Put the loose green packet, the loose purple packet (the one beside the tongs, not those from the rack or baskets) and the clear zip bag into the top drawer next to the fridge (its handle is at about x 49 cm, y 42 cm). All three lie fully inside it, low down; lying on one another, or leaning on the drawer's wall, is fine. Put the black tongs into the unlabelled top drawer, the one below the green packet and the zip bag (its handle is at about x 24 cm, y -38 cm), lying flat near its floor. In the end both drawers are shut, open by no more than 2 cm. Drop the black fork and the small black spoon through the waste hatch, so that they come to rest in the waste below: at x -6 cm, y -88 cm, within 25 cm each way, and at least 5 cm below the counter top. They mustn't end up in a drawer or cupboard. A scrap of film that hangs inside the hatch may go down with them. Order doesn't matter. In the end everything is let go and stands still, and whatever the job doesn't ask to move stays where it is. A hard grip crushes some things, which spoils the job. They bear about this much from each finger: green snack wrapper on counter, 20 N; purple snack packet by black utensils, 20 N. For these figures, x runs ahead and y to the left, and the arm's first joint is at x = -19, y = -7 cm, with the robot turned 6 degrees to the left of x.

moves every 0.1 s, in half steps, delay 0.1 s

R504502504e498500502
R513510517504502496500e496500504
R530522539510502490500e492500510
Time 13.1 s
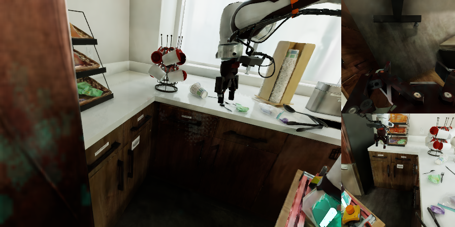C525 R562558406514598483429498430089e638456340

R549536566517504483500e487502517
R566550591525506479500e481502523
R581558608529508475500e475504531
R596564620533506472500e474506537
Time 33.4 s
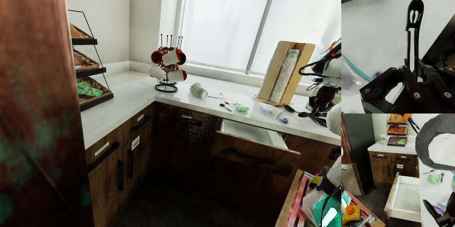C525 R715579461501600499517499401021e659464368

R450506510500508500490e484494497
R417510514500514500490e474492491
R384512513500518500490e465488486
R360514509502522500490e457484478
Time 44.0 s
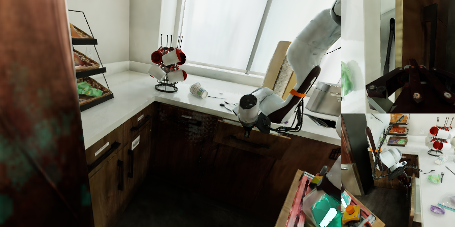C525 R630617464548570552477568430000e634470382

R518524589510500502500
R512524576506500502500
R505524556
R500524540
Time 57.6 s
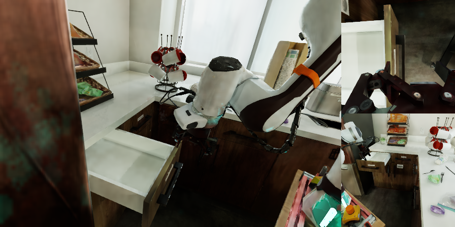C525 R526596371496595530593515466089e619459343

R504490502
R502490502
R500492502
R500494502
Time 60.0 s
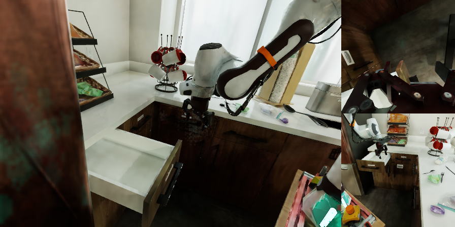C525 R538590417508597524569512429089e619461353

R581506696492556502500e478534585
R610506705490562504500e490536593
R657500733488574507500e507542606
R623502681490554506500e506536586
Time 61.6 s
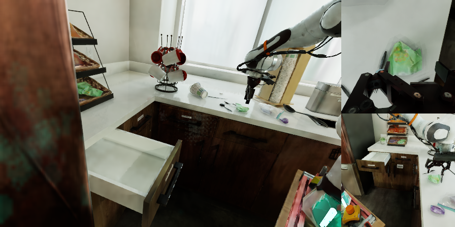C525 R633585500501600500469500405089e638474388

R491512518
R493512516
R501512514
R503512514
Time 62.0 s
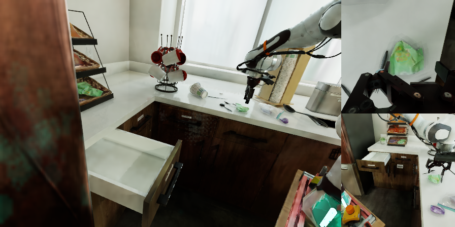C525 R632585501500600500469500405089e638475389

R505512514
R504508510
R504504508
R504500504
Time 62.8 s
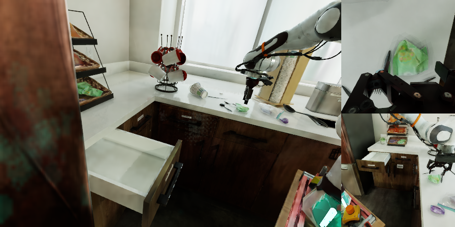C525 R632587503500600499467499406089e638477391

R504498496
R504498496
R504498496
R502498496
R500498496
R500498496
R500498496
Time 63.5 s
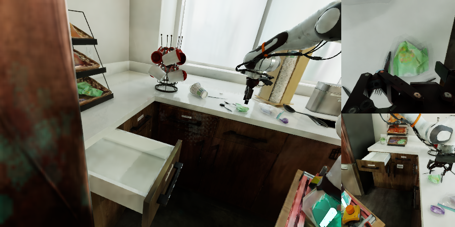C525 R632587503501600499467499405089e638477391

R498508496
R496516496
R496524496
R496526498
R496528502
R496530506
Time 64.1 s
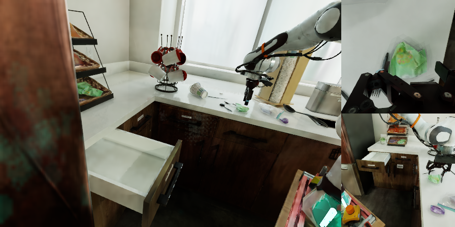C525 R632589501501600498468498405089e638477391

R494532510
R495530512
R497526514
R497520514
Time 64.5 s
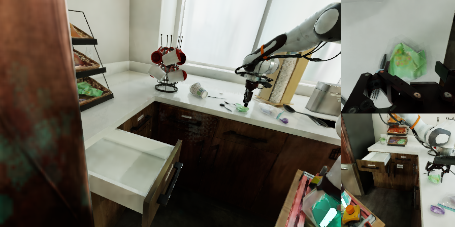C525 R632591501501600497468497405089e638477392

R497516514
R497512514
R497512514
R498512510
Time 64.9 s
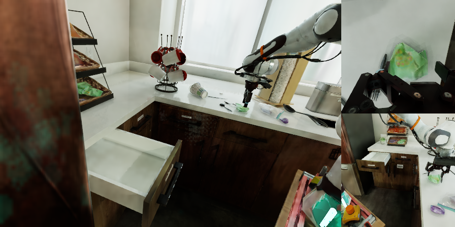C525 R631592501501600498468498405089e638478392

R498510508
R500506504
hold
hold
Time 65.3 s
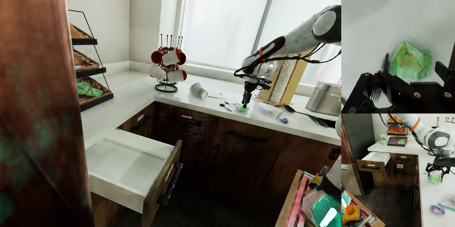C525 R631594502501600499468500405089e638478393

R500496500
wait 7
R500516500
R502534500
R502542500
R500546500
R500536500
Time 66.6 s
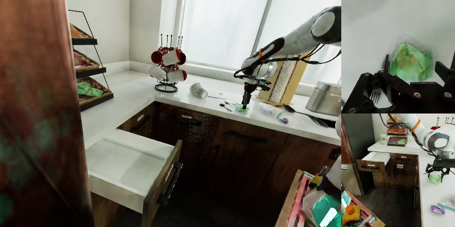C525 R631596502501600499467500405089e638479394

R500524500
R500516500
R500510500
R500510500500498500494
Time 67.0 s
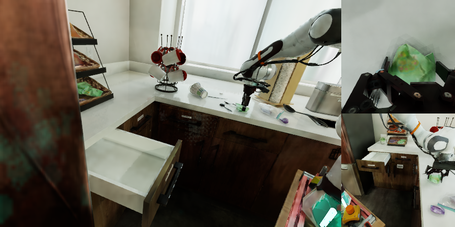C525 R631599503501600499467500405089e638480395

R500510498500498500494
R500480498
R500448498
R500420498
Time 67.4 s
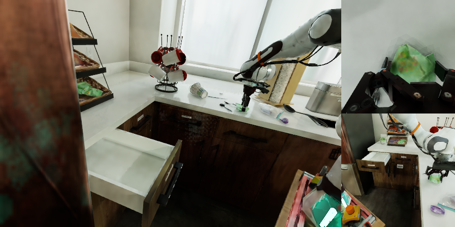C525 R631599503501600500468500405083e638480394

R500394496
R500410492
R499436488
R501466486
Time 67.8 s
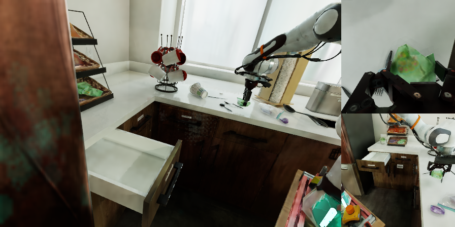C525 R631587504501600502468502405083e638477392

R501484486
R501490488
R501490488
R500488492
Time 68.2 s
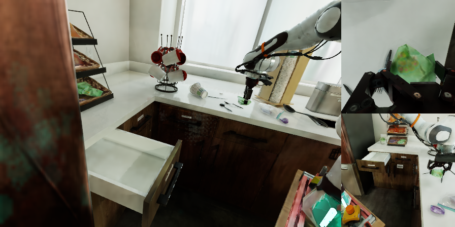C525 R631587503501600500468501405083e638476391

R500488496
R500488498
R500492500
hold
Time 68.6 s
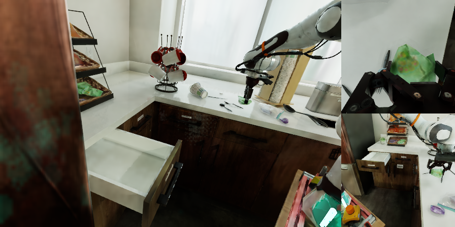C525 R631585502501600499468500405083e638476390

hold
hold
hold
hold
hold
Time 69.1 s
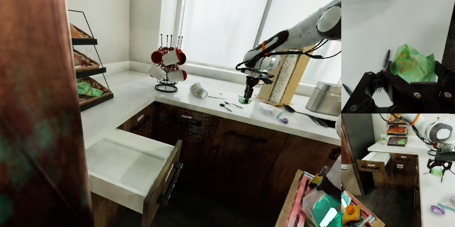C525 R631585502501600499468500405083e638476390

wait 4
R488504499e496500500
R452508494e486500499
R395512485e468500497
R330518470e446500493
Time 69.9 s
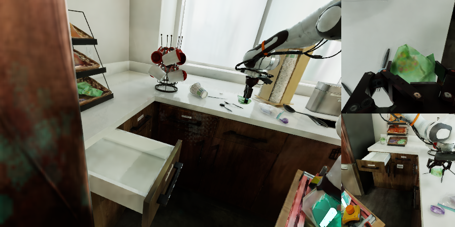C525 R628585502501600499470500405083e635476390

R267524449e425500487
R222528421500508500500e411498478
R295522437502508500500e433498481
R284524418504508500500e431498473
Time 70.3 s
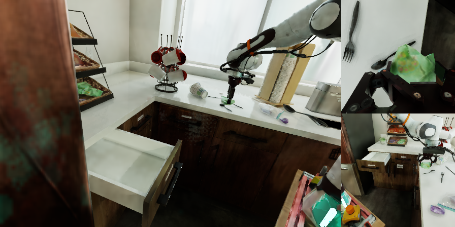C525 R590588492501600497471497404083e625476388

R269528391504510500500e424498463
R228532344504510500500e412496450
R292526374506508500500e432496457
R287526344506508500500e429496447
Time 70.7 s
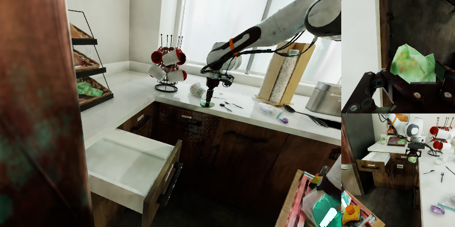C525 R559590476502600497471497404083e615476383

R293528315506510502500e431496437
R353520361506510502500e452496452
R342522323506508502500e447494438
R344520295506508502500e449494430
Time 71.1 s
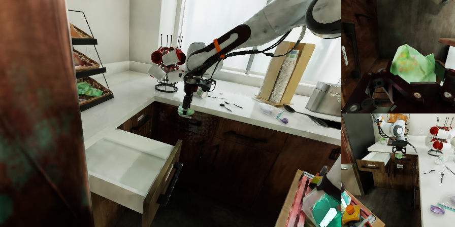C525 R525594446502600497470498404083e603476373

R341522259504508502500e446494418
R387516317504508502500e463494436
R405514318506508502500e469492435
R428512333506510502500e477492441
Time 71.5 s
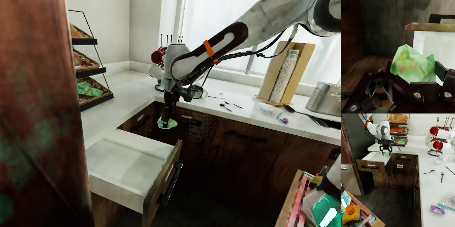C525 R502597412502600497471498404083e595476363

R438512335506510502500e481492441
R451512350504508504500e485492445
R469508393504508504500e494492460
R488504449504508504500e501492478
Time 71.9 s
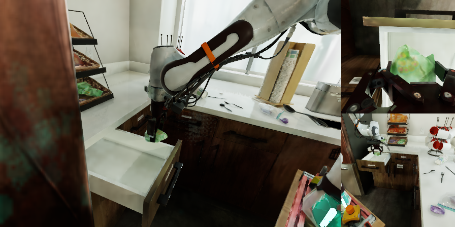C525 R493599388503600498470499405083e592475356

R499500488504508504500
R504498508504508504500
R506498510504508504500
R504498506504506504500
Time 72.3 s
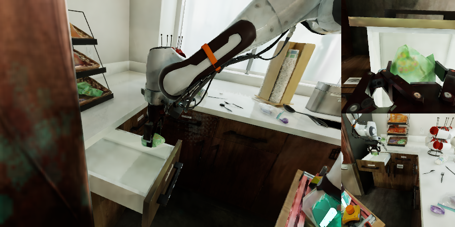C525 R493599386503600498469499405083e591475354

R504498502504506504500
R506496500502506502500
R506496498
R504496498
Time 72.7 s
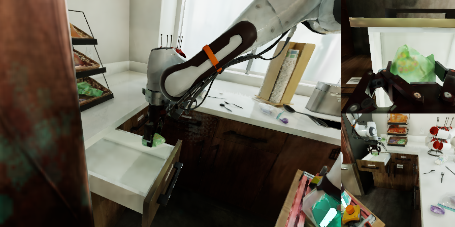C525 R493599386501600499467500405083e591475354

hold
hold
hold
hold
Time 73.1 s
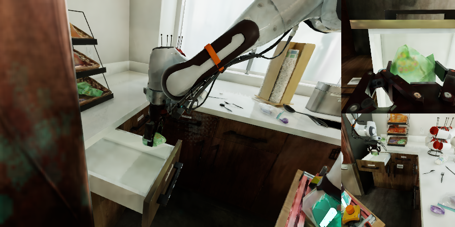C525 R493599386501600499466500406083e592475354

hold
R498526500
R498550500
R496576500
R494596502
R492608502
R490610504
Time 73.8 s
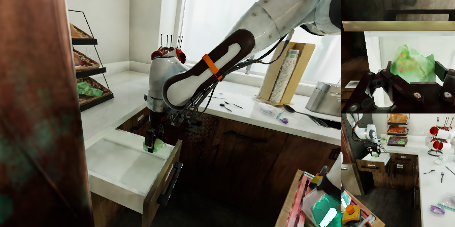C525 R494607386501600499467500406083e589477355

R488608505
R488606507
R486600509
R484596509
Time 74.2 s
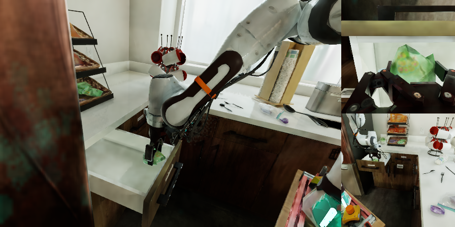C525 R495622385501600499467499406083e583483357

R482582511
R480568511
R478546511
R480528511
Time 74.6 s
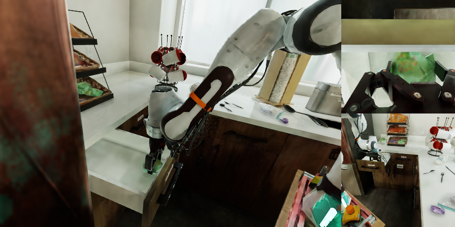C525 R496633385501600499467499406083e579489358

R480514511
R482508511
R484508509502500500506
R488508509500500500506
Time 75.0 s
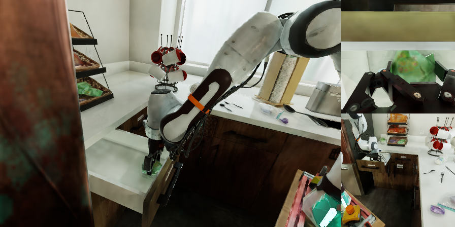C525 R495633385501600499467499406083e578490359

R488484507500500500505
R488458507
R490430506
R496408504
